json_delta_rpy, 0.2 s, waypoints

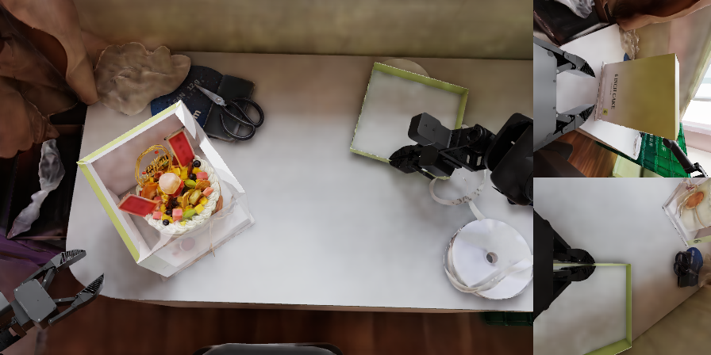R 500 -306 30, 18 47 -86, 95 -32 2, 2. L 277 347 66, 63 -70 -34, -74 -67 0, 61. Camera 164 -3 992, 30 -1 -95, -2 -100 0

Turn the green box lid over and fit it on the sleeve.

{"right": {"position": {"x": 6.8, "y": 15.3, "z": 21.6}, "rotation": {"roll": 0.0, "pitch": 0.0, "yaw": 0.2}, "grip": 0.00}, "left": {"position": {"x": 0.0, "y": 0.1, "z": 0.0}}}
